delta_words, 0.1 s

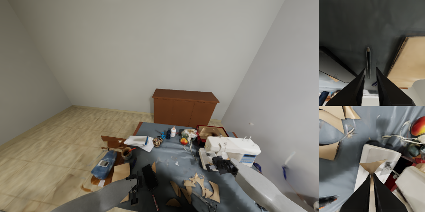R 441 759 331, 5 91 42, -20 -40 89, 7. L -163 854 237, -5 97 26, -98 0 -20, 26. Base. Camera 882, 1 55 83, 100 -1 0

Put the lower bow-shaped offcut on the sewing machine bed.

R right 29 up 2 near 8 tipaway 1 ccw 1 tipright 1 close 7 L right 0 open 1 B500500499
